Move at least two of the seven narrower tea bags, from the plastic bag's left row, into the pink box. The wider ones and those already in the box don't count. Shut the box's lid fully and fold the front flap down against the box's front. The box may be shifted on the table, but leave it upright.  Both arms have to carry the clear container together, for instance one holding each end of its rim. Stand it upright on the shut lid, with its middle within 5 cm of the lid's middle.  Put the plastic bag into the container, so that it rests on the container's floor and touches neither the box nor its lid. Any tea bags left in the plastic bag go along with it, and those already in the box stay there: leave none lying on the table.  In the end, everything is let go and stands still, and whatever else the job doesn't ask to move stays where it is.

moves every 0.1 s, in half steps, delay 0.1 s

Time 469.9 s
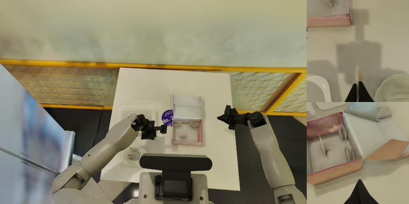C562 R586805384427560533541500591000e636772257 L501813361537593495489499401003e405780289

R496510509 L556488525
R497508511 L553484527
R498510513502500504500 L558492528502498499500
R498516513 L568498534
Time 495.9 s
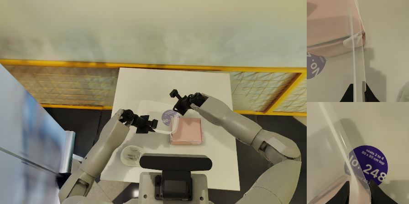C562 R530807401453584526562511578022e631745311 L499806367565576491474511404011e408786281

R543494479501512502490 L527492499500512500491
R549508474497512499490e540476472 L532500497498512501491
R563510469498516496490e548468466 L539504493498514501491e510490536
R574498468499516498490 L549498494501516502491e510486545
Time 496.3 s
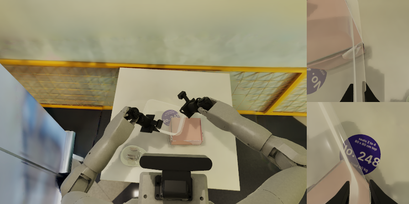C562 R540808395455584530570512571022e639743304 L505807365563576483464509407011e410784287

R549488485503510501490 L533490507503510501491
R548494484500512500490 L529494503503512501491
R556502473499516498490e537476462 L538500498501516502491
R570508461497518499490e545468449 L552500491498518501491e521488543
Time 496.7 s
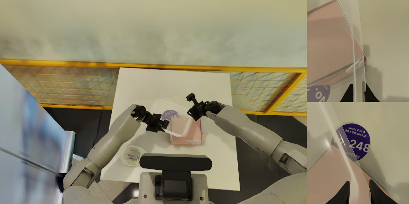C562 R552807390458584535577512563022e648738294 L514806364561576477454511412011e413782295

R580502462499518498490 L560500493500518500491e524484550
R574492470501518497490 L554492503503518501491
R568494471502518499490 L548494502501518502491
R573508466499518498490 L552506500501518502491
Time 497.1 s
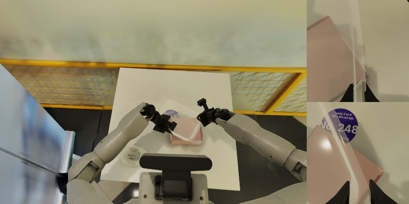C562 R564805385462583541584512553022e654733285 L523805364558576471444511418010e418780301

R572520460499518498490 L556516495501518502491e532486544
R549518472499512498490 L538512498501512502491e513480538
R520522487 L514516504
R501526502 L497524511
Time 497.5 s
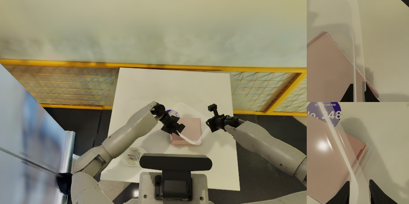C562 R574809379466583544588512545022e659731277 L531808362555576465437511423010e422779307

R499530503 L499528503
R501528497 L498524501e491492505
R504518495496500497514 L501514502500498500527e490492507
R501510497498500496514 L498506501501500502527
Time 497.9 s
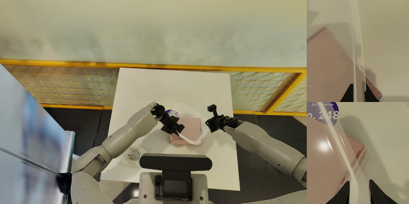C562 R574812380466583544588511546022e658732278 L532812362556575465437512423015e422779307

R498508496499500498513 L496502505502500504522
R505508497 L500504504
R508508498 L500504504
R509506500 L500504504
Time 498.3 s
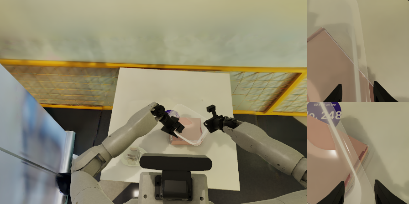C562 R572813380466583544588512546034e658732278 L531812362556575465437511424036e422778308

R507504501
R504478500 L499476503
R504452500 L499450503
R498412501 L501414502
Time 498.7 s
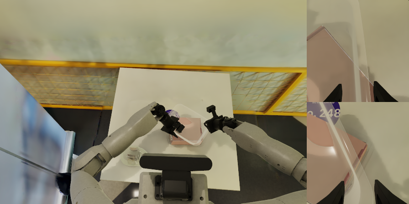C562 R572809378466584542588512546034e659730278 L531807361554576465436510423036e421776310

R506382511 L500390504
R505416513 L499424507e482468530
R506466508 L498470505e484478517
R505502497 L493504504
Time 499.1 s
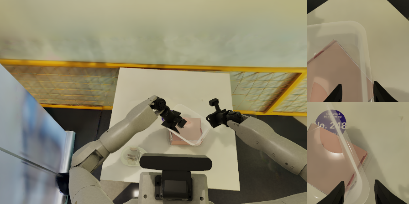C562 R573795380467583545588511546034e660726277 L532793363556576466437512424036e420773313

R499508494 L495508498
L498506496
hold
hold
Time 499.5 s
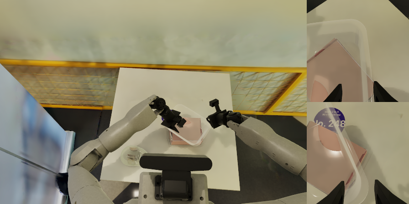C562 R573796380467583544588511546034e661726276 L531794363555576466437512424036e419772314

hold
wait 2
R506490503502488504500 L470502491498506508490
R513480507506478508500 L442504481497514515490
R523478513509482504500 L436504482499514516494
